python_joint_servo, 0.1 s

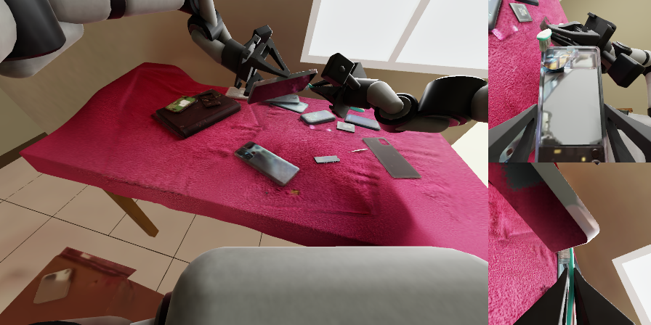R joints -90 76 -92 -119 35 -7 6, 509 -129 147, 80 56 -23, 51 -42 75, 6. L joints -97 29 -75 -64 92 64 -75, 467 -21 172, -32 -86 -39, -52 -18 83, 72. Torso joints 339. Base. Camera 64 58 329, 70 -1 -72, 0 -100 1
right.servo_j([-1.578, 1.323, -1.600, -2.079, 0.607, -0.113, 0.110])
right.gripper.move(0.006)
left.servo_j([-1.690, 0.514, -1.308, -1.125, 1.598, 1.124, -1.317])
left.gripper.move(0.072)
torso.move(0.339)
base.move(0.000, 0.000, 0.000)

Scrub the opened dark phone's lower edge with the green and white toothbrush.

right.servo_j([-1.595, 1.338, -1.602, -2.093, 0.614, -0.108, 0.091])
right.gripper.move(0.000)
left.servo_j([-1.690, 0.515, -1.307, -1.123, 1.594, 1.125, -1.320])
left.gripper.move(0.055)
